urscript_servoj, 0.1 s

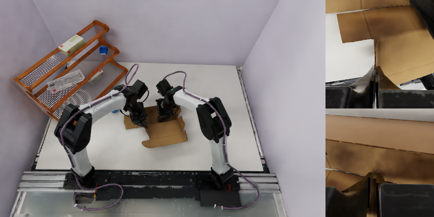R joints 34 121 86 -40 -12 25, 324 -27 19, 10 32 -94, 19 -94 -30, 9. L joints -34 103 77 -52 14 -53, 250 47 91, 2 -32 -95, 29 -90 32, 2. Camera -184 1 969, 52 -4 -85, 0 -100 5
servoj([0.5911, 2.1059, 1.5052, -0.7022, -0.2171, 0.4415]) # right
rq_move(230) # right
servoj([-0.5966, 1.8016, 1.3464, -0.9159, 0.2477, -0.9207]) # left
rq_move(250) # left

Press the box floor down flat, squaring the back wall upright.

servoj([0.6150, 2.1324, 1.5143, -0.7785, -0.2867, 0.4389]) # right
rq_move(233) # right
servoj([-0.6163, 1.7720, 1.3039, -0.8827, 0.2359, -0.9345]) # left
rq_move(255) # left
